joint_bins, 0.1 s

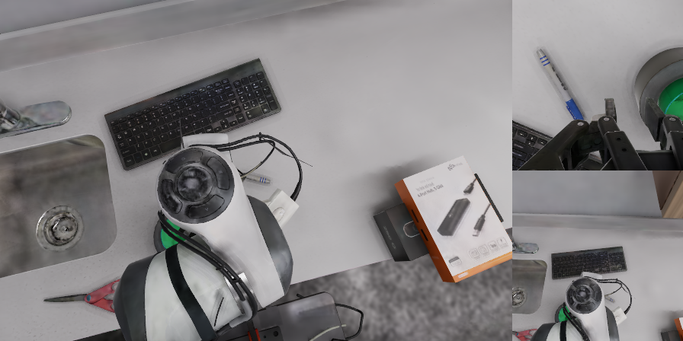R joints 43 -34 -61 -150 -38 134 -23, 418 -108 105, 12 2 -99, -57 82 -6, 30. Camera 294 -150 758, 25 -7 -97, -26 -97 0

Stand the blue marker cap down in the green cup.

134 128 116 134 131 128 108 94
